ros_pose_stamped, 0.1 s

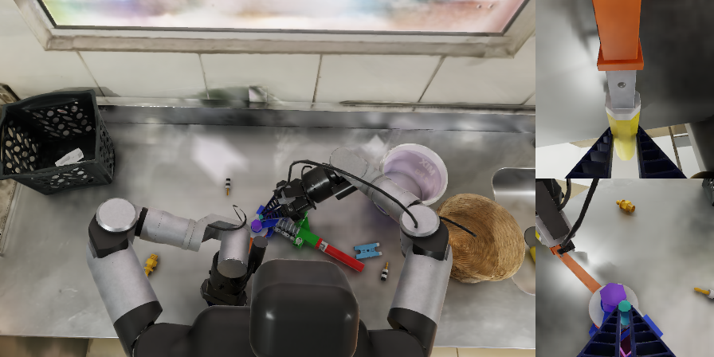R 375 39 73, -36 80 -48, 91 42 3, 11. L 110 146 23, -41 15 -90, -35 -94 0, 24. Camera 7 32 1181, 40 0 -92, 3 -100 1
right_pose: {position: {x: 0.3745, y: 0.0387, z: 0.0726}, orientation: {x: -0.455, y: -0.730, z: -0.286, w: 0.422}}
right_gripper: {position: 0.0111}
left_pose: {position: {x: 0.1097, y: 0.1461, z: 0.0230}, orientation: {x: -0.959, y: 0.173, z: 0.222, w: 0.040}}
left_gripper: {position: 0.0240}

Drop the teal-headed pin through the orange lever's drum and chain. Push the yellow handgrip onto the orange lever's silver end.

right_pose: {position: {x: 0.3689, y: 0.0386, z: 0.0705}, orientation: {x: -0.452, y: -0.731, z: -0.281, w: 0.427}}
right_gripper: {position: 0.0000}
left_pose: {position: {x: 0.0935, y: 0.1541, z: 0.0231}, orientation: {x: -0.960, y: 0.175, z: 0.218, w: 0.037}}
left_gripper: {position: 0.0000}
